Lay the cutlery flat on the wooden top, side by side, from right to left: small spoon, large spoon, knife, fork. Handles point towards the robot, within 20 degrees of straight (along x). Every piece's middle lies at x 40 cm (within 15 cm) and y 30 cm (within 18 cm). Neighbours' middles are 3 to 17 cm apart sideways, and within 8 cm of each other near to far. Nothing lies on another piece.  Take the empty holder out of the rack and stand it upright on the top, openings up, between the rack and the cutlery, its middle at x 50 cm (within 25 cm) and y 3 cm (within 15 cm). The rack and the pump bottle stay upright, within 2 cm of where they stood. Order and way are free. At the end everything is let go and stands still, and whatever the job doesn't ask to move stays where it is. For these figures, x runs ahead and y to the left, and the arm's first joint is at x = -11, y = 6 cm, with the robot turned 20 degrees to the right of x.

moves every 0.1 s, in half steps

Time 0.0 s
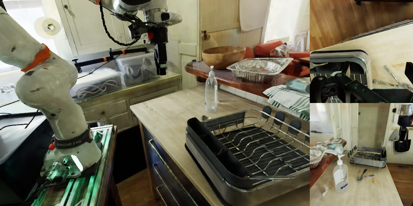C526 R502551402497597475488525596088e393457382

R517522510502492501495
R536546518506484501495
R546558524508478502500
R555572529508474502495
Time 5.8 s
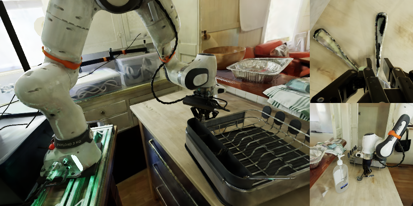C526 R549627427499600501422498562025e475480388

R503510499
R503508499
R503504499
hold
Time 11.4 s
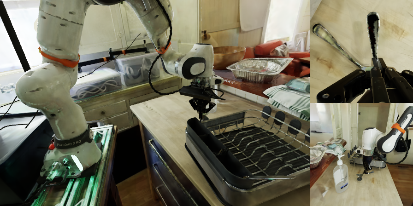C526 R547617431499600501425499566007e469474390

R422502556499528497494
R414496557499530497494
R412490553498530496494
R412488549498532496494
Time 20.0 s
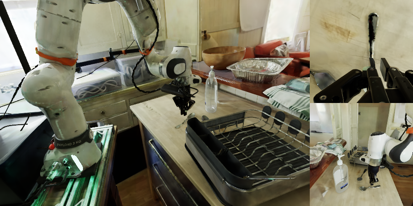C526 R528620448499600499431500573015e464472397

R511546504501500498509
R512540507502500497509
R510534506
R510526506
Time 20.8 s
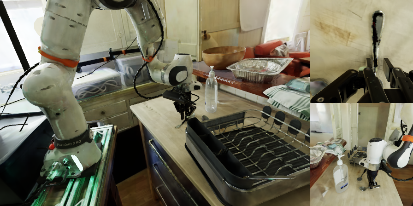C526 R529628448499600499432500573024e469477399

R506518506
R507514504
R507508504
R507506504
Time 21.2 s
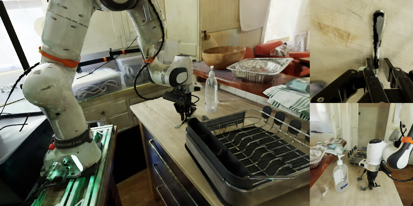C526 R529630448499600499432500573024e470478400

R506506506
R504506505
R502506504
R502504501
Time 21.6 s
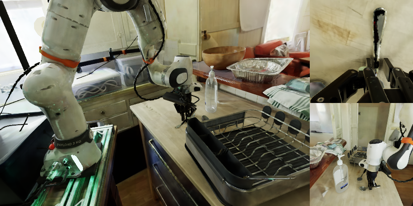C526 R530630448500600500431500573024e470478400

hold
hold
hold
hold
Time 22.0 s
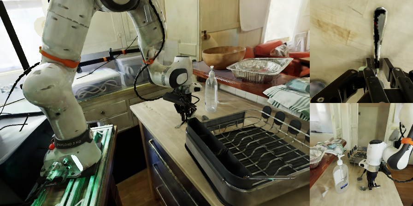C526 R530630448500600500431500573024e471478400

R500498500500500500476
R500498500500500500476
R500500500500500500479
R498500499500500500490
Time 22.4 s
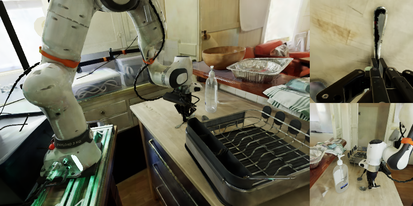C526 R530630448500600500431500573008e470478400

R498500499500500500492
R498500499500500500492
R498500499500500500492
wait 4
R497456510
R494412519
R493414517
R488428509
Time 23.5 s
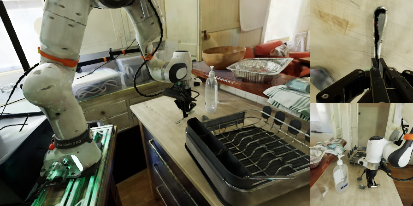C526 R531623451503600501431501572008e468476399

R486456497499502506492
R481478489499504506492
R481488489500504507492
R482490492500502507492
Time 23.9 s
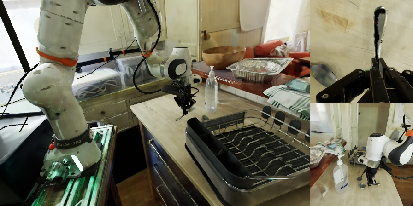C526 R531621451502600500432501573008e465473399

R486488492
R493488496
R497490498
R498496499
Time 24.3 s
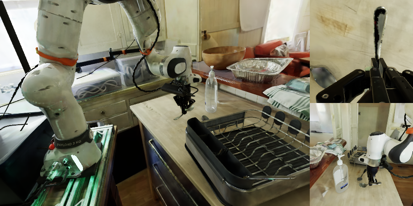C526 R529619451500600500432500573008e464472398

hold
hold
hold
R503502502
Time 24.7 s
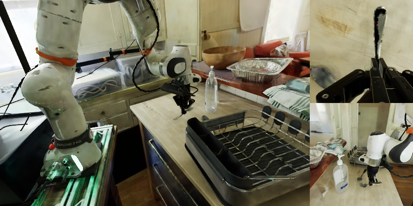C526 R529619450500600500431500573008e464472398

R503502502
R503502502
R503502502
R503502502
R503502502
R503502502
R503502502
R503502502
R503502502
R503502502
R503502502
R477504512500516500492
R451504521500530500492
R425510531498542499492
R412510533499544497492
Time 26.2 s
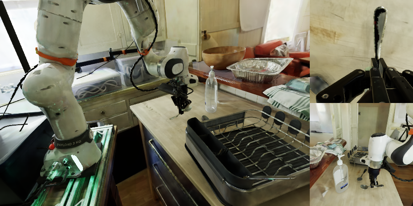C526 R524621453498600500441499581008e463472399

R426504524499536497492
R445510512500526496492
R465514505499520495492
R474520501499516495492
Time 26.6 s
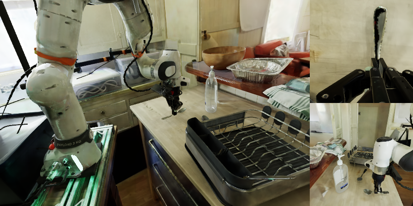C526 R516623457498600500452499587008e462472402

R477524503499512495492
R481524505500510496492
R486520504499506497492
R492520502
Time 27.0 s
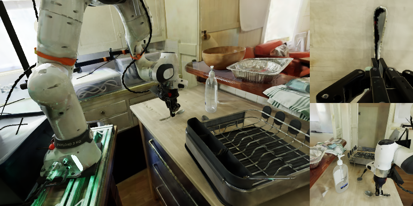C526 R514626458498600500455499589008e462473404

R495520501
R497522505
R496520507499504495492
R499518506499502495492
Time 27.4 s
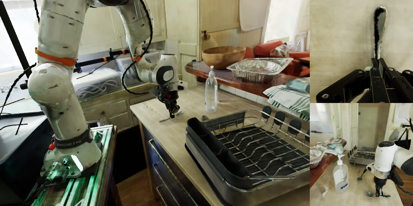C526 R513628458498600500456499590008e463474405

R500516504
R502512504499502495516
R502510504499502495516
R502506504499502495515
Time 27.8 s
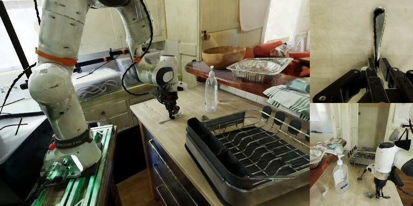C526 R513629458498600500456499590021e463474406

R502506504499500495506
R502506504
R502506504
R501506503
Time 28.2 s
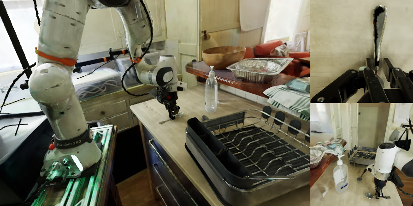C526 R513630458500600500456500590024e463475406

R501504503
hold
hold
hold
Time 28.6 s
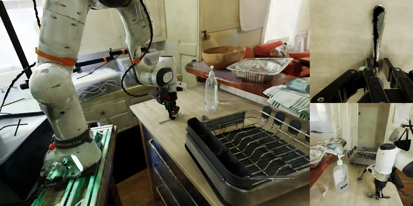C526 R513630458500600500456500590024e463474407

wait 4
R501466498
R502434497
R520426481499482502500
R534424464498466503500
R549444447498454503500
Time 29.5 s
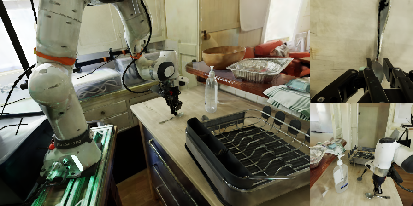C526 R518622457502600500448501585024e461472403

R558464439499448506500
R558480439499444506500
R558488443499442506500
R558492450499440506500
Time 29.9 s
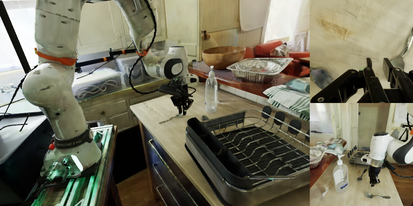C526 R528619448503600500427502569024e463471397

R559496453499440506500
R563498455499440506505
R565498454499440506505
R565498454500440504500
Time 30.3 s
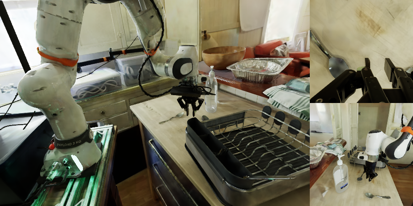C526 R538618441502600500411502545029e467473392

R567498455500438504500
R564498456500440504500
R560498460499444506500
R546498471500456507500
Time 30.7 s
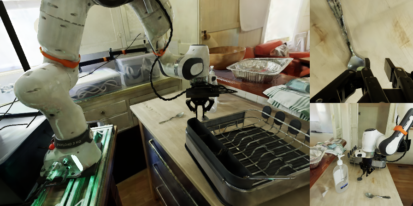C526 R548618434502600499402502519029e471476388

R539498476501462505500
R532498481501466505500
R526498483501470505500
R522496485500474504500
